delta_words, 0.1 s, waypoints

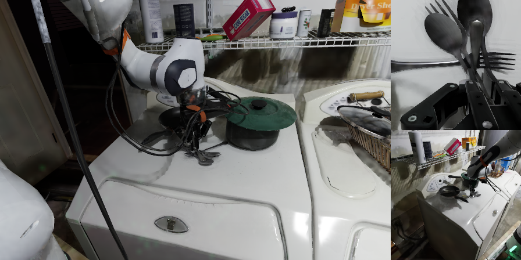R -31 429 611, -1 100 -1, -89 -1 -45, 17. Camera 456, -3 51 86, 100 6 0

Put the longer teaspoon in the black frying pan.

R right 3 down 6 away 4 tipaway 0 close 1
